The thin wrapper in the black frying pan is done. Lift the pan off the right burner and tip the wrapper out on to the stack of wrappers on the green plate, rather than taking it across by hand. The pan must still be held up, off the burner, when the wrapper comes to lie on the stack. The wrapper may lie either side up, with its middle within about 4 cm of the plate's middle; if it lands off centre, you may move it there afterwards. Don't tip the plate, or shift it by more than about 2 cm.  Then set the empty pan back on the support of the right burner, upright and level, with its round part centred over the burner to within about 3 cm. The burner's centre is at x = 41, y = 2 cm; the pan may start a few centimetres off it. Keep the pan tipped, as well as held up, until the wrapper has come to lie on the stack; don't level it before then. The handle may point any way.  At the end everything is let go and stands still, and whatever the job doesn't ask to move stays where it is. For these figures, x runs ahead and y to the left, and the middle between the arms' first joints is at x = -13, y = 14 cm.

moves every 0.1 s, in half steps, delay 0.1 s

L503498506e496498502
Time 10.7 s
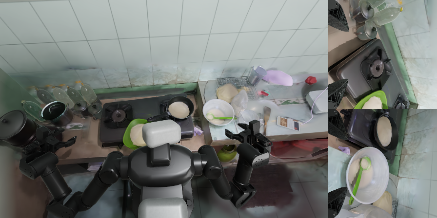C559 R612750367468559575592501539092e600761271 L362749356534559574590503456092e392745257

L506490520502504504500e488490505
L516478543505512510500e477478512
L526468562505516516500e466466519
L539462579506520518500e456456526
L561456595508526519500e451446534
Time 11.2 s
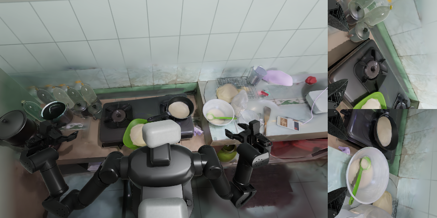C559 R612750367468559575592501539092e600761271 L366742368536558573584514448092e387739261

L582454607510530519500e448438543
L604456611510532517500e446430553
L628462611509534513500e449422563
L652470607509536511500e454418572
L671482597507536507500e461414582
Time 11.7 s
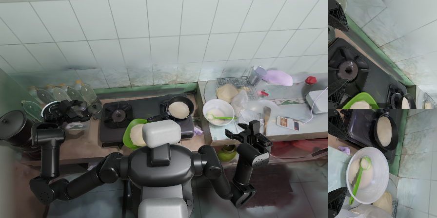C559 R612750367468559575592501539092e600761271 L395730397548555568564531430092e375722276

L688494582504534502500e472412591
L696510565500532498500e483414598
L701524549495528494500e493418607
L699538531491522493500e508424610
L692552513487518491500e518430611
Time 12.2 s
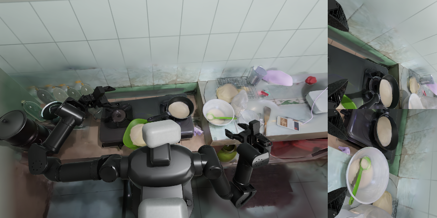C559 R612750367468559575592501539092e600761271 L445730414566551555547529417092e371701300

L679564498483514493500e530434610
L658574490480508496500e540442607
L645580479478504496500e547452602
L622590473478498500500e552462594
L601592467478496504500e556470585
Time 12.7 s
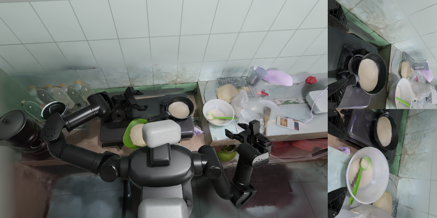C559 R612750367468559575592501539092e600761271 L485747413571555544545512412092e380687325

L583590465478494506500e557476575
L565584466480494506500e554482566
L549574468485494507500e549488552
L532564473487494509500e540494541
L524546476491496507500e531496529
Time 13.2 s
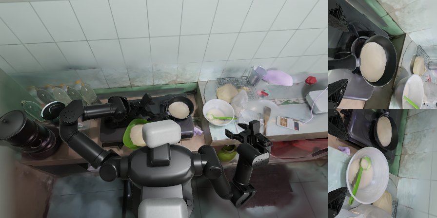C559 R612750367468559575592501539092e600761271 L500766405565565539551501414092e392682341

L513528487494498503500e518498517
L505514493e507500505
L500506498
hold
hold
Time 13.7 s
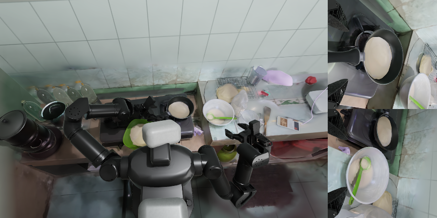C559 R612750367468559575592501539092e600761271 L502769404564566538551500414092e396683344

hold
L500534502e505518512
L506594499e517550533
L505616490e521560536
L501572484e512536519
L499520494
hold
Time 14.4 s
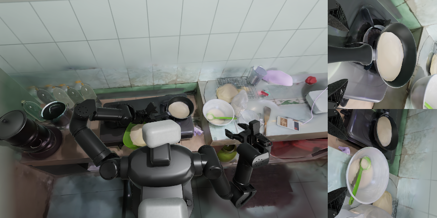C559 R612750367468559575592501539092e600761271 L503785403564567538551499414092e398690349

hold
hold
L500498502502498500460
L500498502502500500460
L502500498500500500460
L500500498500500500460
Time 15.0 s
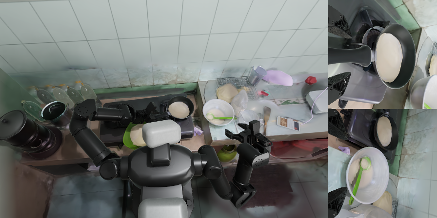C559 R612750367468559575592501539092e600761271 L503785403564566539552500414054e398691349

L500500500500500500460
L500500500500500500460
L500500500500500500470
L500500500500500500474
L500500500500500500474
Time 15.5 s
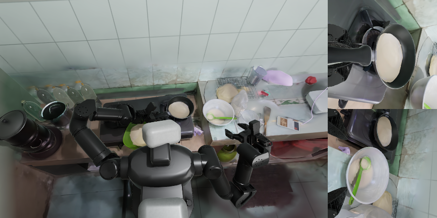C559 R612750367468559575592501539092e600761271 L503785403564567539552500415027e398690348

L500500500500500500474
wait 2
L500492500
L500482500
L496468500
L492456505502504498490
L479450508504508498490
L469444515506508495490
L458442522506510495490
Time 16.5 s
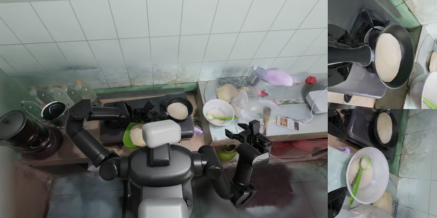C559 R612750367468559575592501539092e600761271 L498779401565567534547499412027e394687343

L452446520506512495490
L446448523506512497490
L446446525506512497490
L446446525504512498490
L446446523504512498490
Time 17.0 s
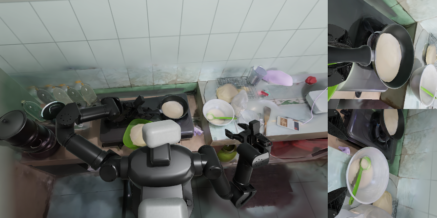C559 R612750367468559575592501539092e600761271 L484770403570567524535498406027e386684334

L446448523506510497490
L448448521506510495490
L454452520504510496490
L460454520506510495490
L472460519506506495490
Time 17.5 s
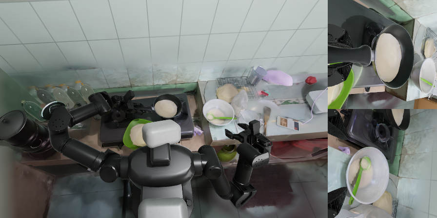C559 R612750367468559575592501539092e600761271 L471762405573566517524498403027e382683328

L481466514504504496490
L493474511
L501480510
L505482510
L505482508
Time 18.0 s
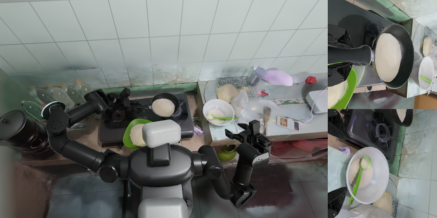C559 R612750367468559575592501539092e600761271 L468760406573566516522498403027e381684326

L505482508
L505482508
L505486506
L504490504
L502494502
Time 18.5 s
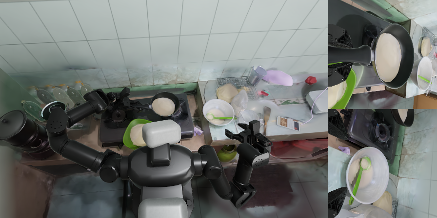C559 R612750367468559575592501539092e600761271 L468758406574565516522499403027e381684326

hold
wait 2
L488500501506502501490
L476502504512502503490
L476506502510500501490
L476510502510502501490
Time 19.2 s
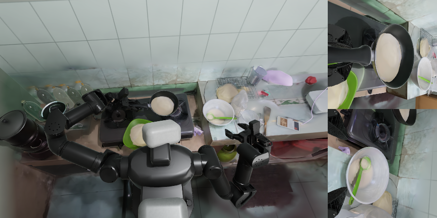C559 R612750367468559575592501539092e600761271 L465758407574564520521505402027e379685323

L474510502512502503490
L476510502510502503490
L476508502510502501490
L474506502512502501490
L474510502510500501490
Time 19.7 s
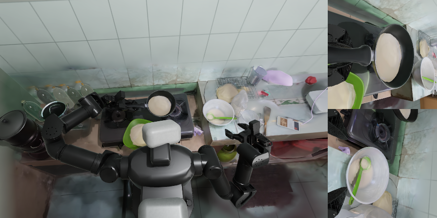C559 R612750367468559575592501539092e600761271 L459759409574563525518517403027e376689319

L474510502510500501490
L472508504512502503490
L474508504510502503490
L476508504510500501490
L474508504512502501490
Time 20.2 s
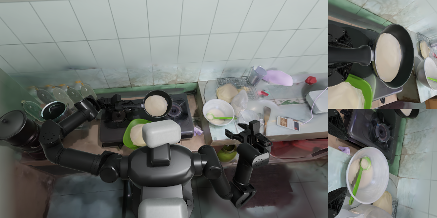C559 R612750367468559575592501539092e600761271 L453760409573561530516527405027e374693314

L474510504510500503490
L472512504510500503490
L472510504512502501490
L476508504510500501490
L474514502510500503490
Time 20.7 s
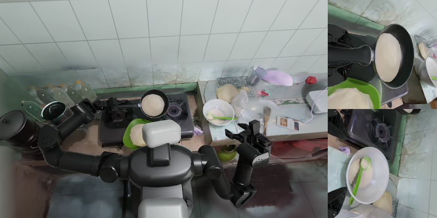C559 R612750367468559575592501539092e600761271 L446760411573559535514538408027e372696310

L472512504512500501490
L476510506510500499490
L472514504510500501490
L472514502510500503490
L474512504508500501490
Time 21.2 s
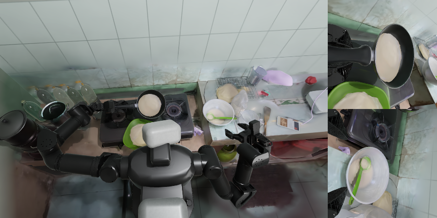C559 R612750367468559575592501539092e600761271 L440762412573556540511548413027e372699307

L474510506510500501490
L472512506512500503490
L476512504510500501490
L474512504510500501490
L472512504512500501490
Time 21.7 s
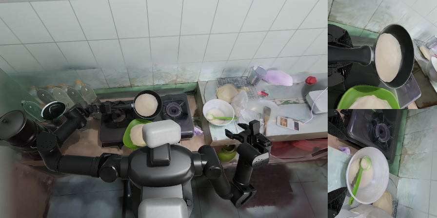C559 R612750367468559575592501539092e600761271 L434762413573552544508557418027e371701306

L474512504510500501490
L474512504510500501490
L474510506512500501490
L476512504508500501490
L474514504508500501490
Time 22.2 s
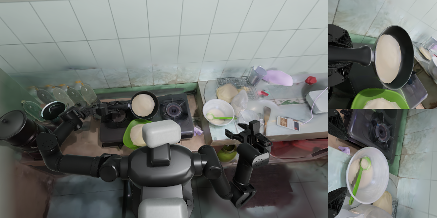C559 R612750367468559575592501539092e600761271 L427764414573549548506565425027e371702307

L474510506512500501490
L476510506510500501490
L476512504510500503490
L476510506512500503490
L478508506510500501490
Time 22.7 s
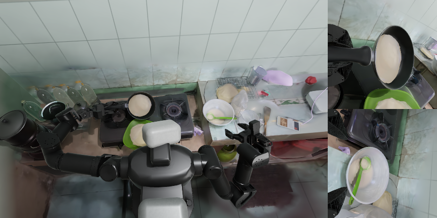C559 R612750367468559575592501539092e600761271 L421766415573545552503573432027e372702309

L480506504514500501490
L484506499520502500490
L490506499512500499490
L496506496512498499490
L501504492518498500490
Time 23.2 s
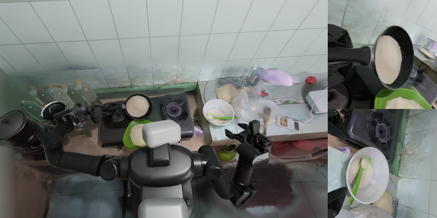C559 R612750367468559575592501539092e600761271 L417767414573539556501582442027e372704310

L503504488516498499490
L503500490514498499490
L501496494514498497490
L501496494514498497490
L504498496512500499490
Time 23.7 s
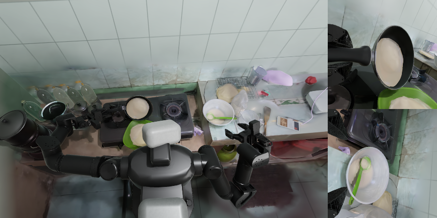C559 R612750367468559575592501539092e600761271 L417767411573531561501589454027e371705306

L504498496510500499490
L502496496510498497490
L502494496510498497490
L504496496510498499490
L504496496510498499490
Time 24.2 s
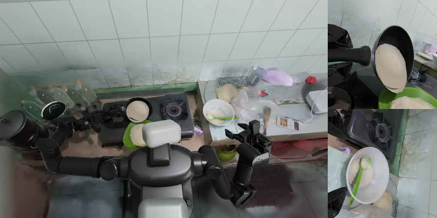C559 R612750367468559575592501539092e600761271 L418767409573527563500592461027e371707303

L502494498508498497490
L502492500508498497490
L502494498510498497490
L504494496510500497490
L504496496510500499490
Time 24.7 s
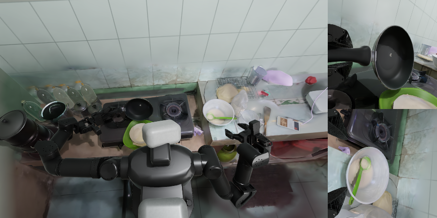C559 R612750367468559575592501539092e600761271 L418766408573522565500594467027e370708301

L502496496510498499490
L502496498508498497490
L502496500
hold
hold
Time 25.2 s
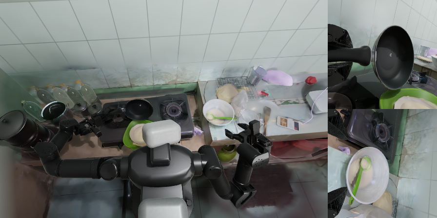C559 R612750367468559575592501539092e600761271 L418766407573520566500596471027e370708299

L502498502
L502498502
hold
hold
hold
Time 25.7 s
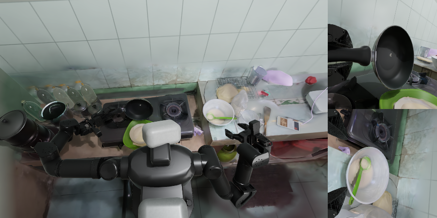C559 R612750367468559575592501539092e600761271 L418766407573519566501596472027e370708299

hold
L512502503490498499490
L523504506480498498490
L520498504484498497490
L521494508486498497490
L525498508482498496490
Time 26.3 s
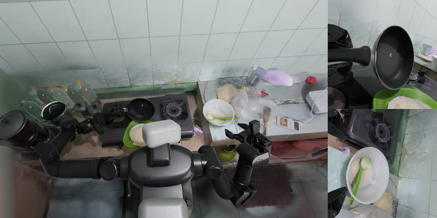C559 R612750367468559575592501539092e600761271 L422768408572527564503591459027e370708298

L521496506486498497490
L523496506486498497490
L525496508480498498490
L522494504484500497490
L524494504486500497490
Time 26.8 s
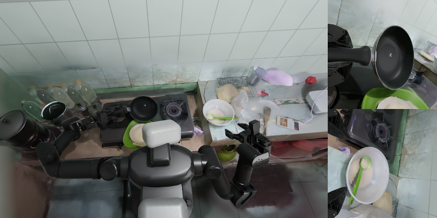C559 R612750367468559575592501539092e600761271 L428769409571536561506583444027e370708298

L527498508482498498490
L523496506486500497490
L524494504486500497490
L527498506480498498490
L524496504486500497490
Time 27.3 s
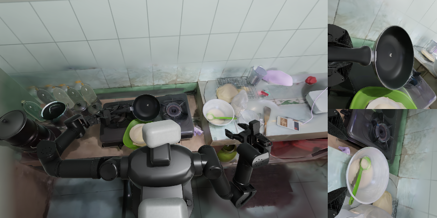C559 R612750367468559575592501539092e600761271 L433771410570544556510571431027e370707300

L526492504486502497490
L527498506480500498490
L522496504486500499490
L526494504486500499490
L528498504480498498490
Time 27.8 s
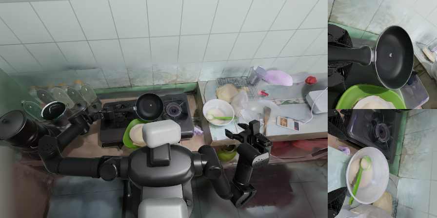C559 R612750367468559575592501539092e600761271 L438771412570551550513560421027e371705304

L524496504486502497490
L524494504486502497490
L525500506480500498490
L522500502484500499490
L524494504484502499490
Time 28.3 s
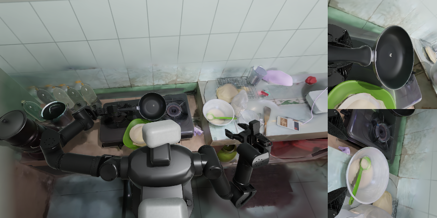C559 R612750367468559575592501539092e600761271 L444772413571557542516545412027e372701311

L527496506480500498490
L523496506486500499490
L520496504486500497490
L524498504480500498490
L522498504486502499490
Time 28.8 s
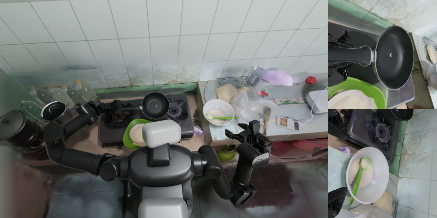C559 R612750367468559575592501539092e600761271 L450773414571562534520529406027e375698318

L520500504484502497490
L522502504478498496490
L518500504484500499490
L522498502486502499490
L524500504480500498490
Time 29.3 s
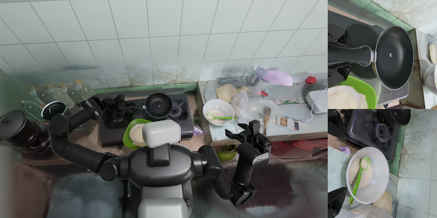C559 R612750367468559575592501539092e600761271 L456773415572565525522514403027e379694326

L520498504484500497490
L520498504488500497490
L524502504486500497490
L522502502490502499490
L522500504
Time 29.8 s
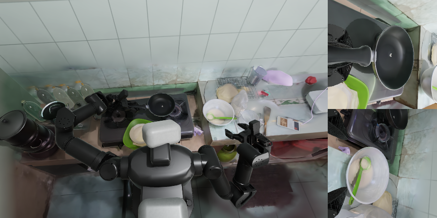C559 R612750367468559575592501539092e600761271 L461775416573566519524501403027e383692333

L525500506
L524500504
L524500504
L526502504
L524502504
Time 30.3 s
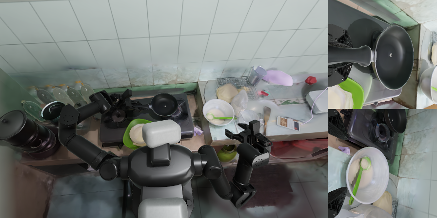C559 R612750367468559575592501539092e600761271 L467776417572567518524500403027e387692337

L524500504
L527502506
L525500506
L525500506
L527500506
